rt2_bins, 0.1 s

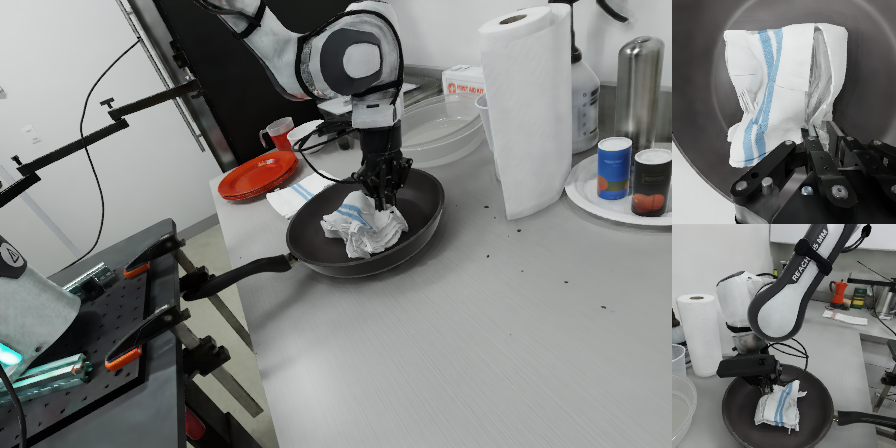R 570 51 44, -26 -6 -96, 95 18 -26, 14. Camera 347 -533 429, 17 84 -52, 86 -38 -34

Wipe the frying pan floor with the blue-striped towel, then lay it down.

0 128 133 128 128 128 128 254
